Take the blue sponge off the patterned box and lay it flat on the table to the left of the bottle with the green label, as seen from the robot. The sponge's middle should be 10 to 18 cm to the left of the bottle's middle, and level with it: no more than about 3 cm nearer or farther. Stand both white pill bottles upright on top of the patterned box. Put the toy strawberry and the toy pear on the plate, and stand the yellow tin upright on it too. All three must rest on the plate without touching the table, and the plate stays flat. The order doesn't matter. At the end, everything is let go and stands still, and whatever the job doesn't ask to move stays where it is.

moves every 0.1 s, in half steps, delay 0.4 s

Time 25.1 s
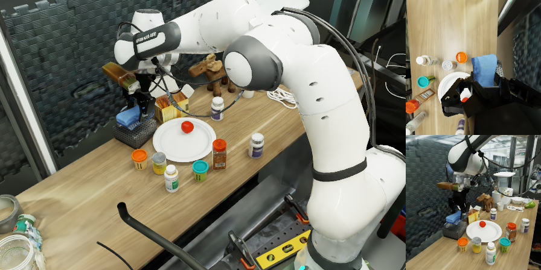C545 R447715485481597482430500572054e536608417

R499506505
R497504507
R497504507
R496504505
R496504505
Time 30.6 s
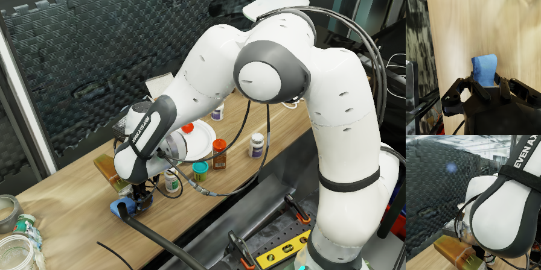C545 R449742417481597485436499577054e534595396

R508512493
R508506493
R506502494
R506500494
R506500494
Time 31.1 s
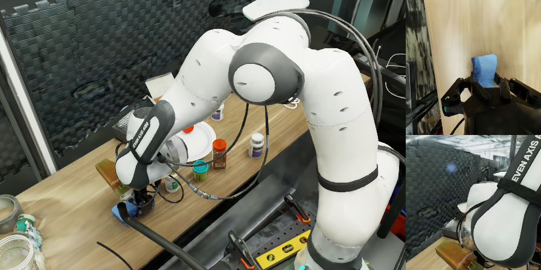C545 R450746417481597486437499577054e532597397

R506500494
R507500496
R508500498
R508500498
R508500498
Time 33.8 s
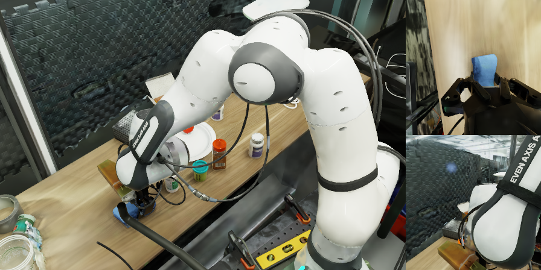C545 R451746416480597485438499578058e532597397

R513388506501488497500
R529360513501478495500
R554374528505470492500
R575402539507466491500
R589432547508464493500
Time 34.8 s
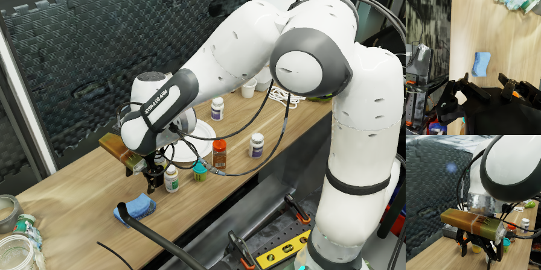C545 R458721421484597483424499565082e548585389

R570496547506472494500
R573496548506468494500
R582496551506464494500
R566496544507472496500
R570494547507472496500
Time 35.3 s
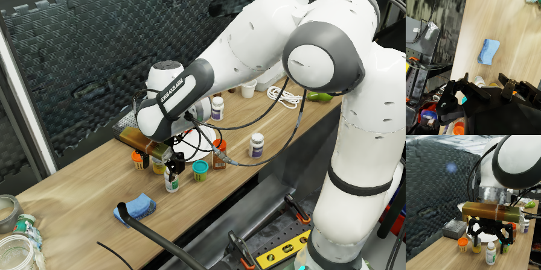C545 R471720428489598483414499552082e554582388

R573494548507470496500
R583494553507466496500
R566494544505472497500
R570494547507472496500
R573494548507468496500
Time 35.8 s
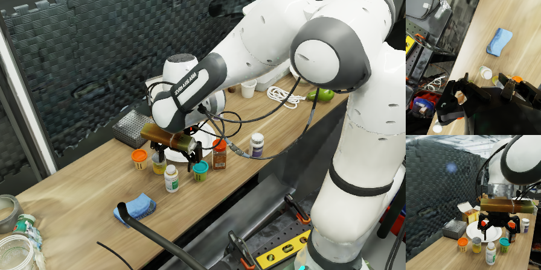C545 R483720436493599485407499536082e558581388

R581494554507464496500
R566494544505472497500
R570494547507472496500
R574492549508470498500
R581492554508466498500
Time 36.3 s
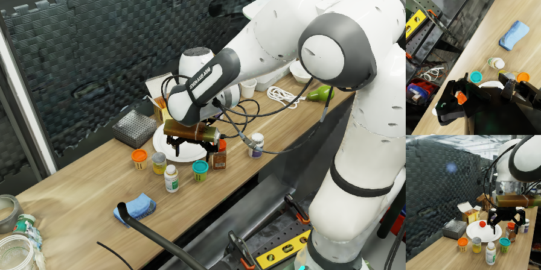C545 R495719443496599487402498518082e562580388

R566494544506472499500
R568494548508472498500
R570494551508468498500
R580494560511464498500
R565496550509472499500
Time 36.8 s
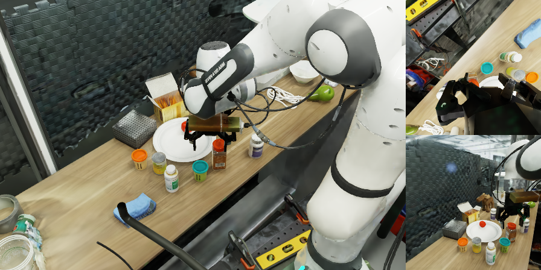C545 R508719451498599489400498501082e566579387

R567496553509472499500
R568496555510470501500
R576496564513464502500
R562496554510472501500
R565498554510472501500
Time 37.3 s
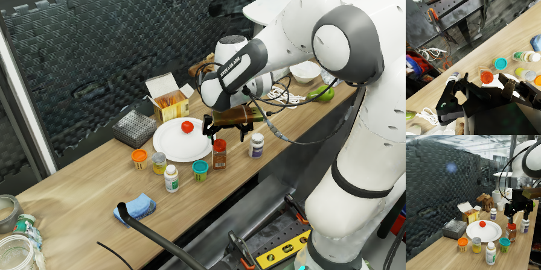C545 R521718458500600491401499484082e569578387

R559500553510472501500
R559502553512472500500
R556502551512474500500
R547502544509478499500
R536508537509484499500
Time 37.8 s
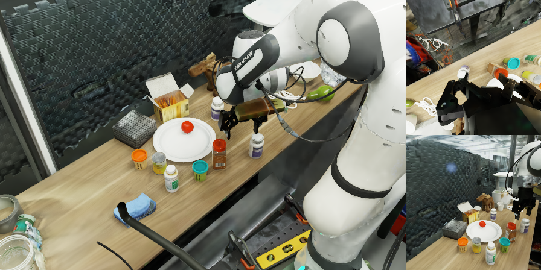C545 R532718466500600494405498467082e572578387

R528514535509488499500
R523518531508490498500
R520520530506490499500
R519522533506492499500
R519524533506492499500
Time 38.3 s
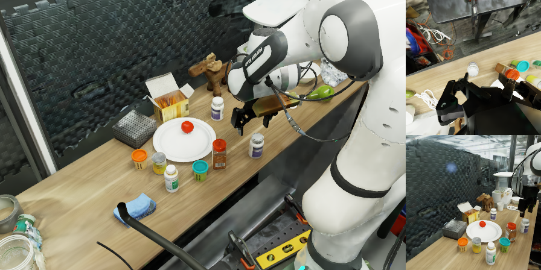C545 R541718471499600496410497456082e574578388

R519526533505494497500
R516522530505494497500
R510518529503496498500
R507514528
R506512529
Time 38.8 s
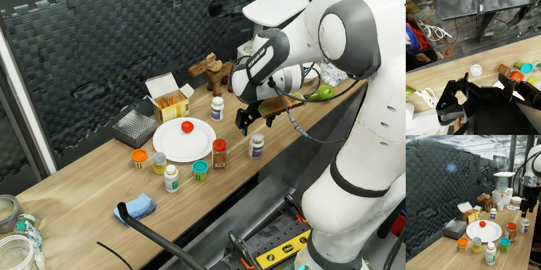C545 R544719472498600498412498453082e574578389

R506510529
R505510527
R504510526
R501508521
R499506514
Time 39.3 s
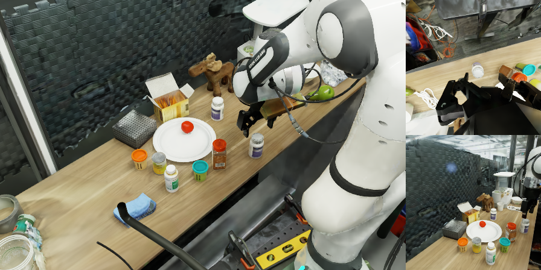C545 R545721473499600498413498451082e573579390

R500502507
hold
hold
R500496496
R500496496
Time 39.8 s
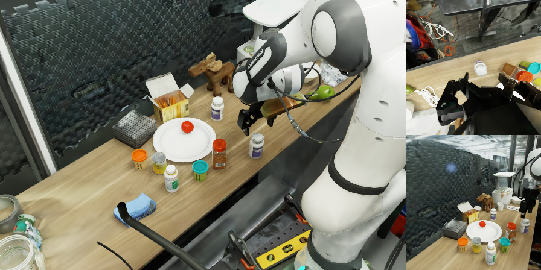C545 R545722476499600499413499451082e572580393

R500496496
R500496496
R500496496
R500496496
R500496496
R500496496
R500496496
R500496496
R500498496
R500500496
R501500495
R501500495
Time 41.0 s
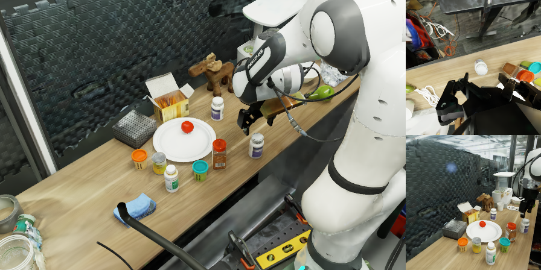C545 R545722477500600499413499451082e572580393

hold
hold
hold
hold
hold
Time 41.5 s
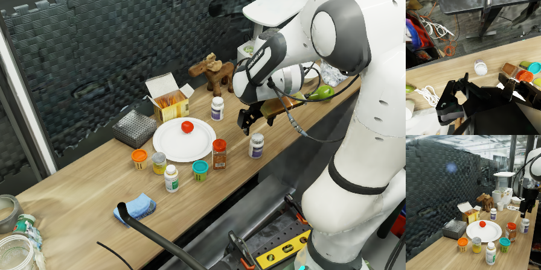C545 R545722476499600499413499451082e572580393

R499530503
R499560503
R499582505
R499598510
R495592512
R492582514
R489562516
R487548517
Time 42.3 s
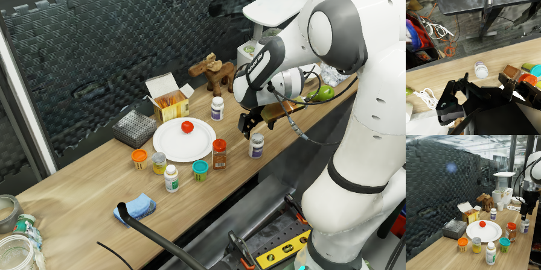C545 R546727475500600499413500451082e571581395

R486536520
R489530521
R489526521502500503460
R491524520502500503460
R490522518502500503460
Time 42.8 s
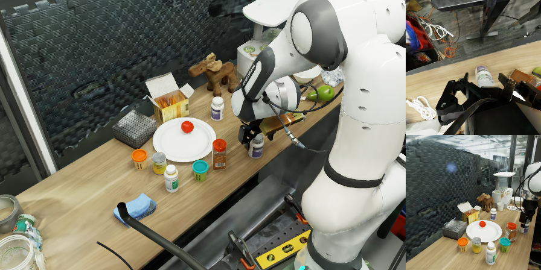C545 R547737474501600499413501451082e566584403

R490520518500500504460
R489518516500500504460
R489518516500500504460
R492518514500498504460
R494518513501498502460
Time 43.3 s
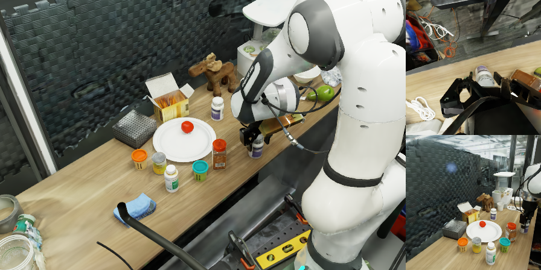C545 R547738475501600499413501451055e565585404

R499488503501498502460
R502458492
R502414492
R504370491
R506382487
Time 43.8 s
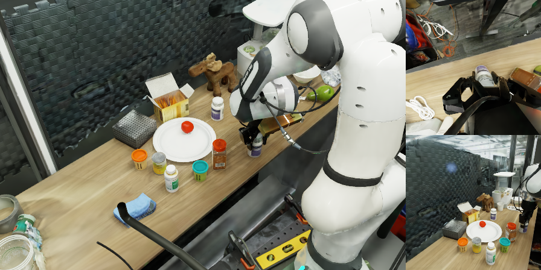C545 R546738476500600500413500451046e565585404

R508412486
R508450482
R510482478
R511494479
R510496482
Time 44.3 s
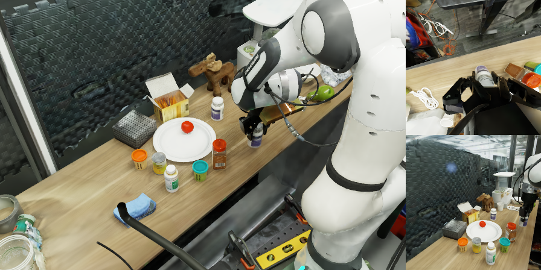C545 R545726477498600501413499450046e570581397

R506492487
R503490493
R502490496
R501492497
hold
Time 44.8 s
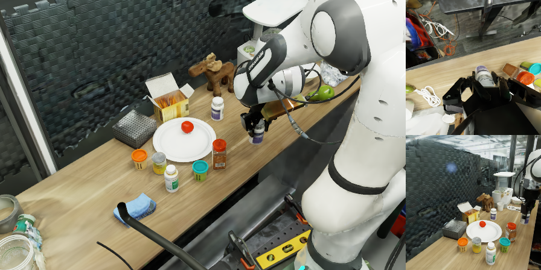C545 R546723476499600500413499450046e572580393

hold
hold
R499504503
R499504503
R499504503
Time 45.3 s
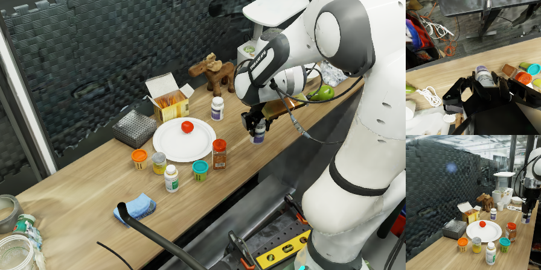C545 R546721475499600500413499451046e573579391

R499504503
R499504503
R499504503
R499504503
R499504503
R499504503
R499504503
R499502503
R499502503
R498500504
R499500505
R499500505
R470494513
R441490521
R432488522
R416488522
R413488522
R408488525
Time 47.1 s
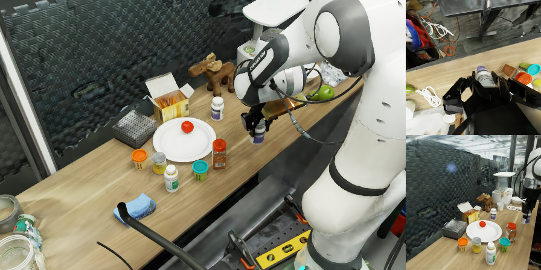C545 R545721475499600500413500450046e573579392

R426490521496504500490
R423490520496504500490
R421490519494504501490
R410486521494504501490
R424488517494504501490
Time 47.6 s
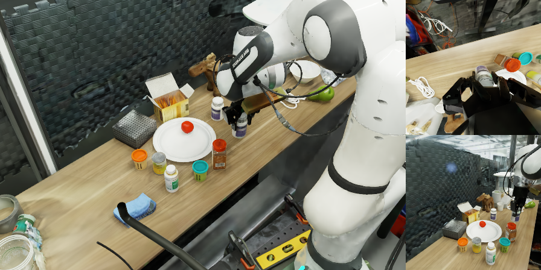C545 R530719480499600502414501449046e568581394

R418490519494504501490
R416490520494504501490
R407488523494504501490
R421490517494504501490
R418490519494504501490
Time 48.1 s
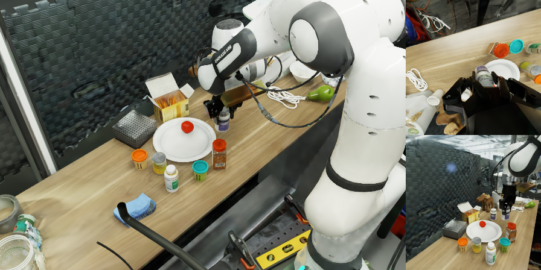C545 R517716484500600503414501450046e563583398

R416488520494504501490
R407486523494504501490
R421488517494504501490
R418488519492502502490
R415488521492502502490
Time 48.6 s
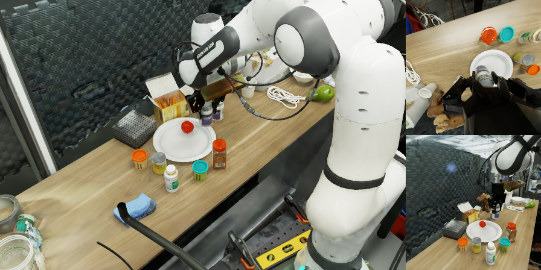C545 R503714488500600503414502450046e557586402

R405486524492504502490
R420488518494504501490
R415490518494504501490
R412490520494504501490
R405486524494504501490
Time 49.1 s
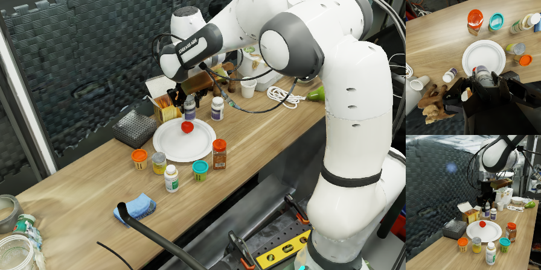C545 R489711492500600503414501449046e551590406

R421488519494502501490
R417488521494502501490
R414488523494502501490
R404484527494504501490
R419488520494504501490
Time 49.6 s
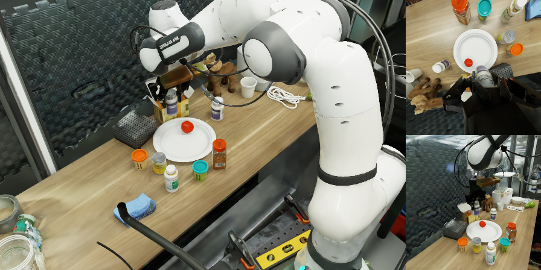C545 R474709496500600503414502450046e544596410

R416496522494504501490
R412504524494502501490
R402508528494502501490
R419508525494502501490
R431534520495502503490
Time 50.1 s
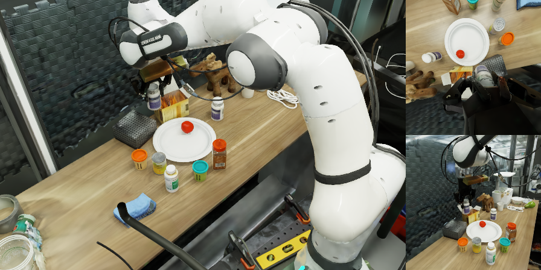C545 R460707499500600503413502450046e537604414

R446552518495504503490
R455560515495504503490
R461558512492504502490
R470538508493502504490
R478528506493502504490
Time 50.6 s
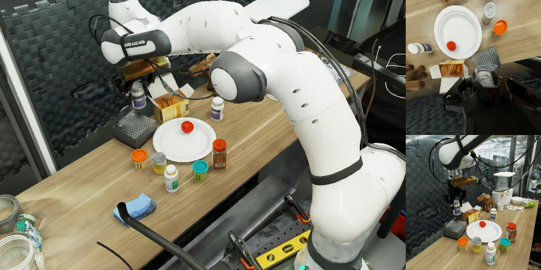C545 R447709503501600502414502450046e529616418

R485520502495502503490
R488516500495502503490
R492516498495502503490
R492516498495502503490
R492516498496502505490
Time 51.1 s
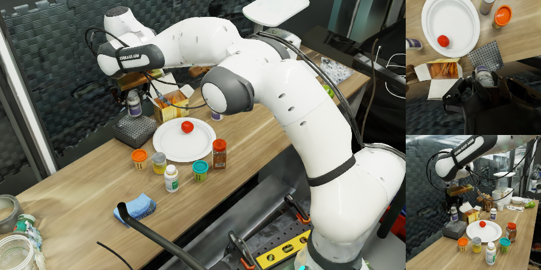C545 R443720505501600502414502450046e525626421

R490514499496504505490
R489514502496504505490
R489514502496504505490
R491514501496502505490
R490514499496502505490
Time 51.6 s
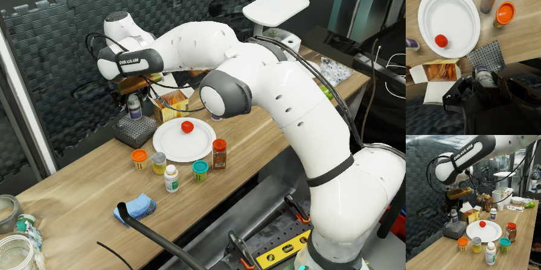C545 R443723505502600501414503450046e524629422

R490514499496502505490
R490514499496502505490
R490514499496502505490
R492514498496502505490
R492514498496502505490
R492514498496502505490
R492512498496502505521
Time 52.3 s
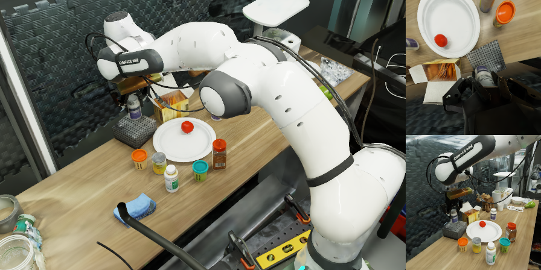C545 R443723505502600502413502450046e524629422

R492512498496502505521
R492512498496502505521
R493508500496502505513
R495464503497502507500
R498424504
R529394510
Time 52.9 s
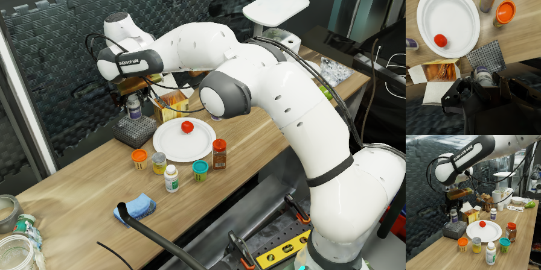C545 R443724505502600501413502450058e524629422

R566378509
R599400506495500499516
R619430501493498497516
R630460495492496495512
R602480484492496495500
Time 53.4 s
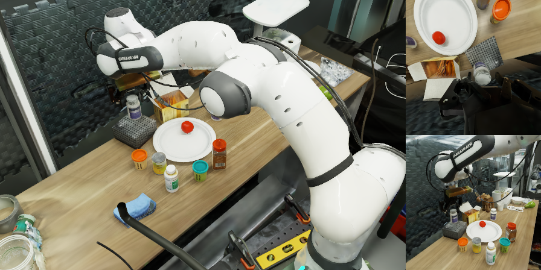C545 R441719507498600502413499452067e525628423

R597490484495494496500
R597494487497494499500
R609494491
R592490490
R599488490
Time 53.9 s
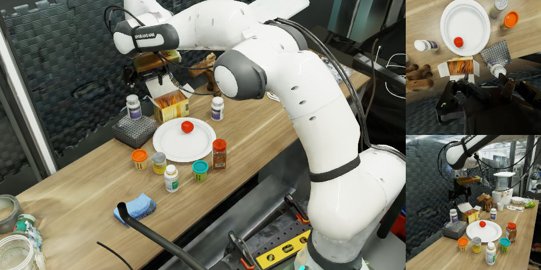C545 R456709513499600501412499453082e533618423

R601488489
R610490493
R591488488
R593488489
R596488489
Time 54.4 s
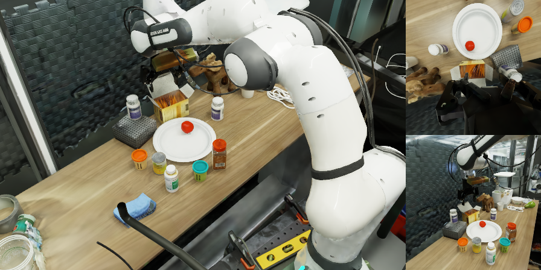C545 R470711516499600500412499452082e538612423

R607490492
R588490487
R591490488
R593492489
R603494490
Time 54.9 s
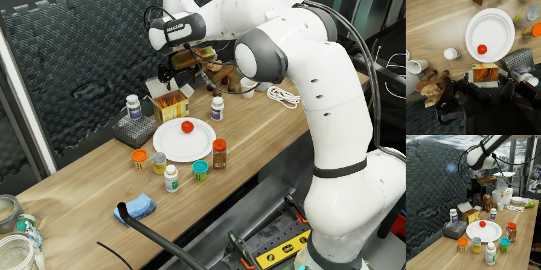C545 R484711519499600500412500452082e544607423

R585492487
R582502486
R575510486
R572516485
R568516485
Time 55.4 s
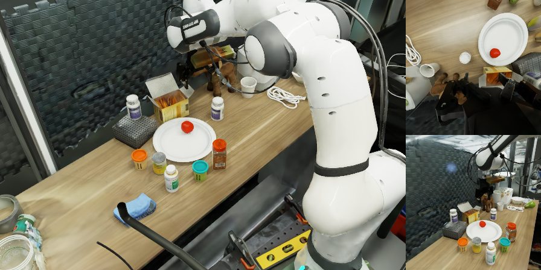C545 R499713522500600500412500452082e549604423

R554506482
R539508479
R526510477
R519512477
R517514478
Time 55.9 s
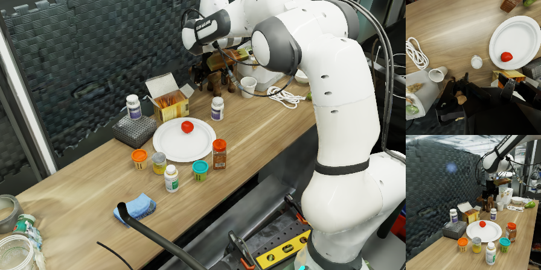C545 R510717525500600500412500453082e552603424

R517514481
R516516484
R517516485
R515516486
R515510486
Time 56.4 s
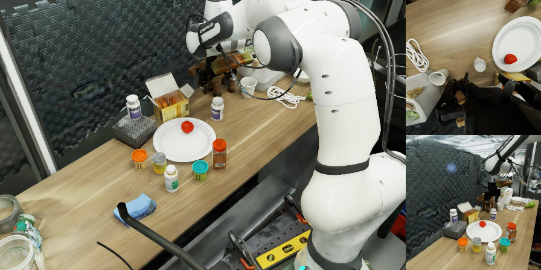C545 R512720524499600500412499452082e553603424

R513504487
R513500487
R513498487
R513498487
R513498487
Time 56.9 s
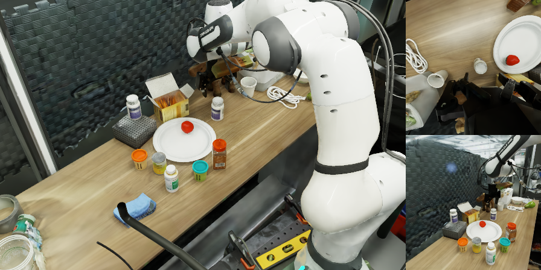C545 R513723524499600500412499452082e553604425

R513496487
R511494487
R507490489
R504488491
R500490493
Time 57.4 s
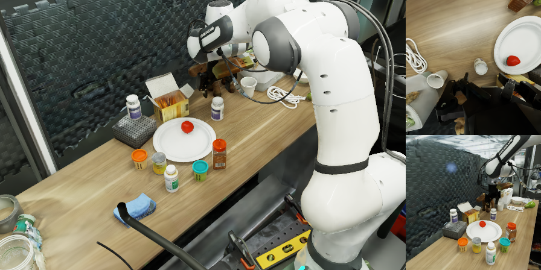C545 R513724523499600500413499451082e553604425

R500494496
hold
hold
R497504502
R497504502
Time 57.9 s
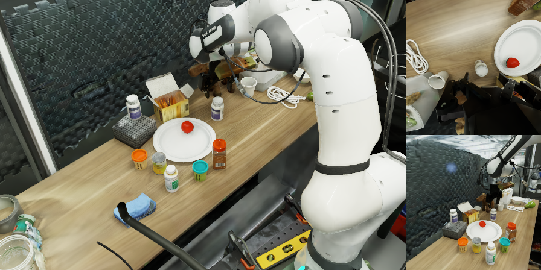C545 R515722522499600500413499451082e554602424

R497504502
R497504502
R497504502
R497504502
R498504504
R498504504
R498504504
R498504504
R498502504
R498502504
R499500505
R499500505
R499498505
R499498503
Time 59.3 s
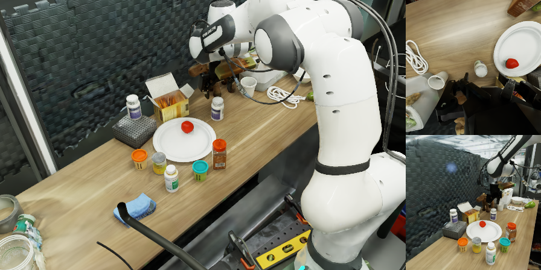C545 R515723521499600500413499450082e554602423

hold
hold
hold
R501530502
R500560504
R499580505
